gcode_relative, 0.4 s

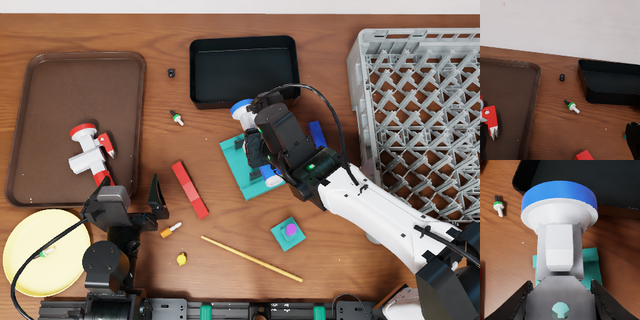R 356 12 141, 60 36 -72, 33 -93 -18, 36. L 243 248 171, 99 0 -12, 2 -99 13, 91. Camera 29 38 898, 34 1 -94, 1 -100 0

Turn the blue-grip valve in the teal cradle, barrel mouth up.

T1 G91 G1 X6.2 Y-8.1 Z6.2 A12.3 B10.5 C-2.3 S0.0
T2 G91 G1 X9.9 Y-37.7 Z23.0 A-11.6 B1.2 C-3.7 S57.9
